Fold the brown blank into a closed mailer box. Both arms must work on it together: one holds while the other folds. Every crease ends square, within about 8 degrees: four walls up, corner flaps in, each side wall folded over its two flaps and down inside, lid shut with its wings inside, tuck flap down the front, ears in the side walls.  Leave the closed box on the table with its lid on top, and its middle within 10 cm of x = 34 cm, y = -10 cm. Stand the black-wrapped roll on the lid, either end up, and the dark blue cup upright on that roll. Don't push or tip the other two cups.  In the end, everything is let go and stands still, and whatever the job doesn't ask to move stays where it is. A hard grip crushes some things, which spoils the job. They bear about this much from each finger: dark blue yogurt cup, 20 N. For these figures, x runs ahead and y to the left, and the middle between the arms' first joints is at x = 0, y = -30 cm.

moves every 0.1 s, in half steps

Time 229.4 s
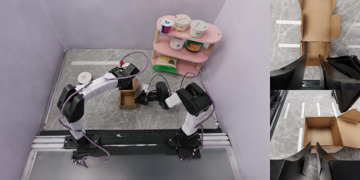C559 R504719358402520498498499600016 L491704379499585552600499504033

R502506499 L529492557484508489516
R502506499 L543488575483508485512
R502506499 L533494559487506487500
R501506497 L538506549486506490505
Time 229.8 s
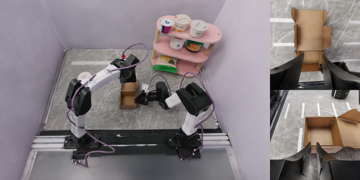C559 R504719358402520498498499600016 L495703390505588548600492503047

R501506497 L553516538485508491505
R502506499 L551512531487506491500
R502506499 L557522530487506491500
R502506499 L559528526485506491500
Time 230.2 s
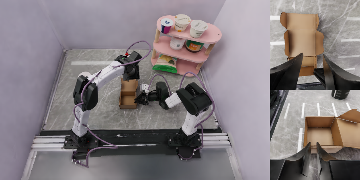C559 R504719358402520498498499600016 L503706396510590543599488502051

R501506497 L562520527486504490500
R502506499 L555520527489502490500
R502506499 L530516507490502495500
R502506499 L516504499492500495500
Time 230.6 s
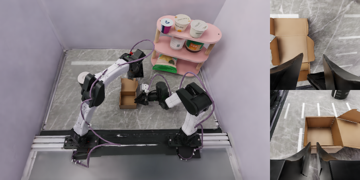C559 R504719358402520498498499600016 L509710400513591540599485500051

R501506497 L510508496493500497500
R501506497 L509516499
R502506499 L509536499
R502506499 L509554499
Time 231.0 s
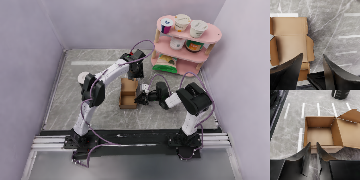C559 R504719358402520498498499600016 L509711399514591538599485500051

R502506499 L509572499
R501506497 L510570501
R502506499 L514550507
R502506499 L515534509501498494500
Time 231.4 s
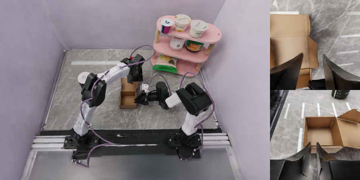C559 R504719358402520498498499600016 L509719398513592537599486500051

R502506499 L515520509
R501506497 L502516506
R501506497 L490516504
R502506499 L481516500
